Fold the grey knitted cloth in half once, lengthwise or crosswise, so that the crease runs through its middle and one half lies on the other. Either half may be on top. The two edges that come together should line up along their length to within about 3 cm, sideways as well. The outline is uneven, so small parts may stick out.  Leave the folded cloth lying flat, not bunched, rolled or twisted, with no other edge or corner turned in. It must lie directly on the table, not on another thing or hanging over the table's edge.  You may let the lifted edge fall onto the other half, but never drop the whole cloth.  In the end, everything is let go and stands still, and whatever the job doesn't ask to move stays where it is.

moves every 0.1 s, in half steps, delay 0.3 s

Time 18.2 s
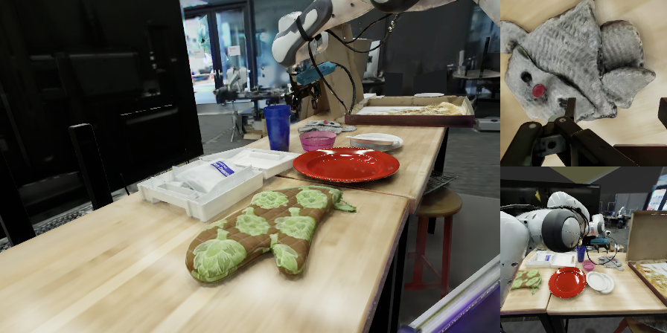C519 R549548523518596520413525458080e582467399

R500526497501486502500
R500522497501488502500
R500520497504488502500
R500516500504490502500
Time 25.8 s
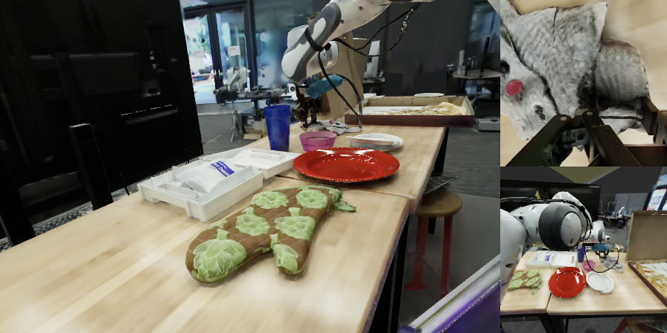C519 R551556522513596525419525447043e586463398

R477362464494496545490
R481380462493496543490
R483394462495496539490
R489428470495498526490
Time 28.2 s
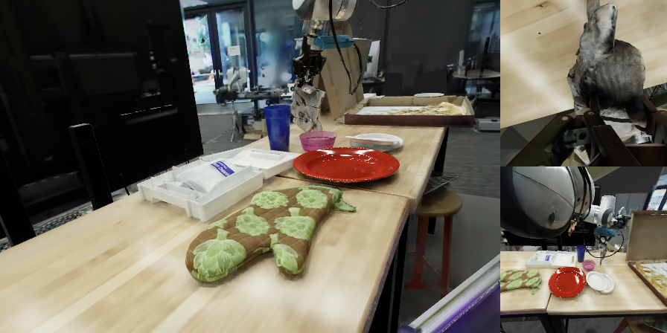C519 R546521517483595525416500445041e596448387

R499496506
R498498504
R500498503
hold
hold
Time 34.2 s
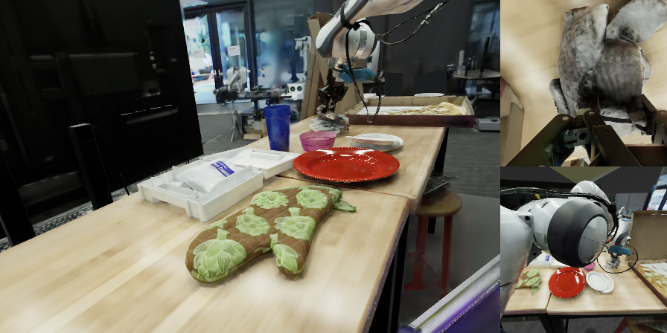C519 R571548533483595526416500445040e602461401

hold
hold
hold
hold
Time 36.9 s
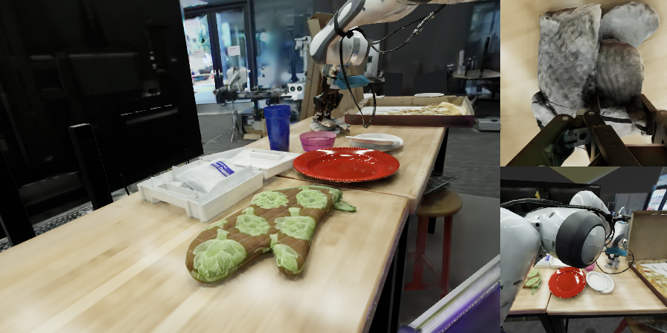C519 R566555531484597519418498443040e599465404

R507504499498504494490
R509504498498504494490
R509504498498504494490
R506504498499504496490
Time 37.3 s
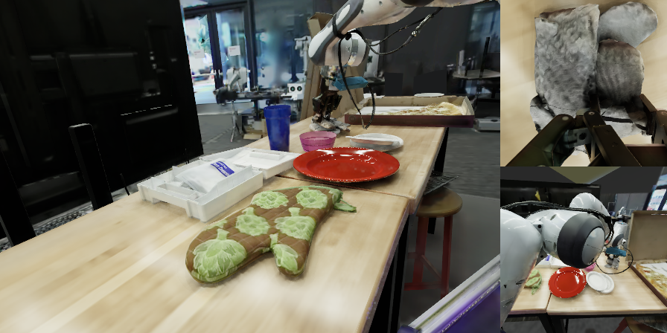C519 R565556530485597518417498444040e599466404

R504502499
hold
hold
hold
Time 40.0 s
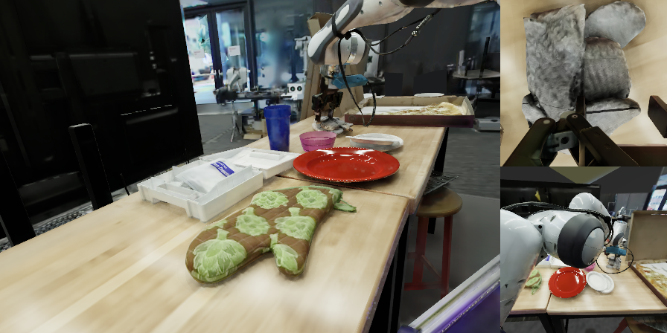C519 R566554531488598518416500446064e598465404

R530416415
R532436411
R523466429
R515488448
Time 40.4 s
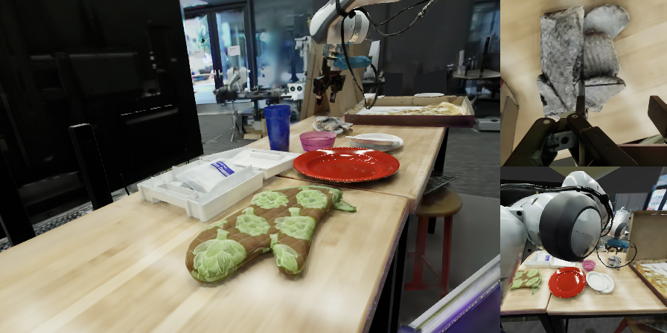C519 R568538527488598519416500446064e600458398

R509504465
R504510476
R504510482
R502506486
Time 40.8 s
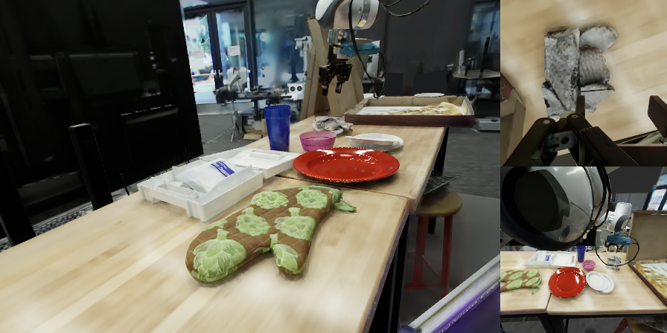C519 R571531520489598518416500446064e602450391

R503502490
R501498494
R499496498
R497498502
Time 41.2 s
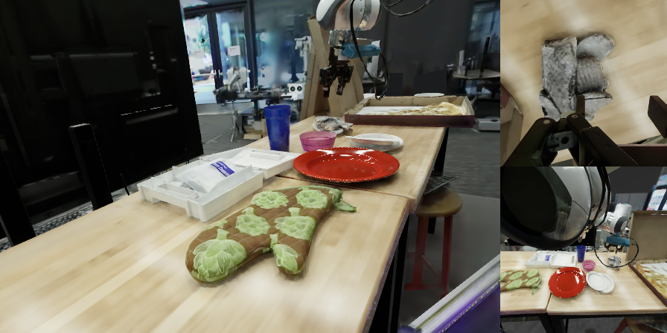C519 R572532518489598516416499446064e602450390

R495500504
R495502504
R498502504
R498502504
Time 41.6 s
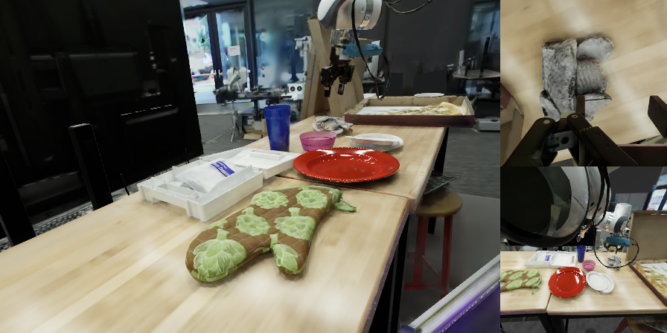C519 R572532517489598517416500446064e602448389

R498500504
R498500504
R498500504
R498500504
R498500504
R498500504
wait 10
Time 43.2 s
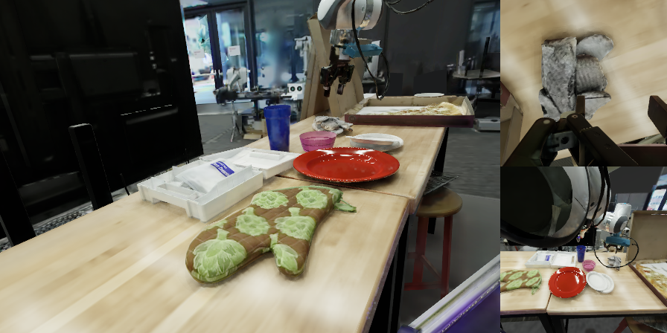C519 R572532517488598518416500445064e602448389

hold
hold
hold
hold
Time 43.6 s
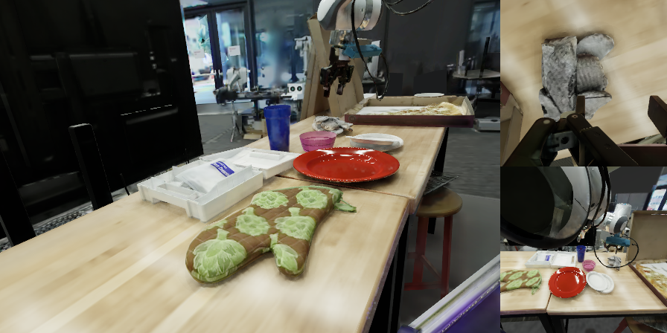C519 R572532518488598518416500445064e602449389

hold
hold
hold
hold
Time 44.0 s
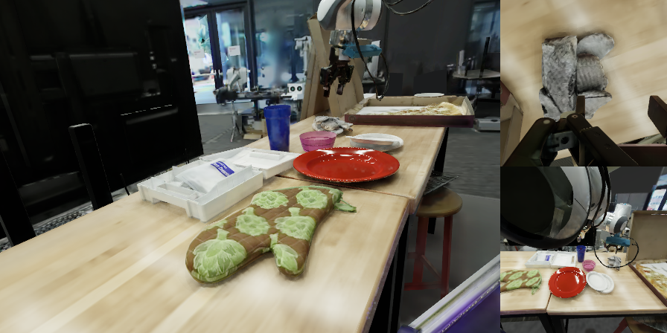C519 R572532518488598518416500445064e602449390

done
